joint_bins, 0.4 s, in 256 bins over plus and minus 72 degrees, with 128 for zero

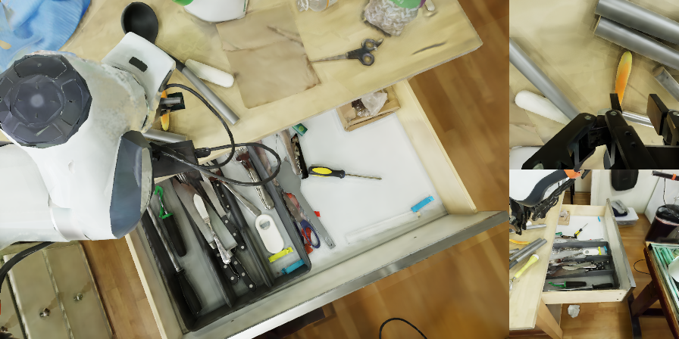R joints 26 38 -36 -89 30 139 -13, 780 -45 89, 34 -4 -94, 13 99 1, 33. Camera 533 -155 622, 15 -5 -99, -32 -95 0

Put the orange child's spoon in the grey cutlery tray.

121 136 132 145 126 119 132 94
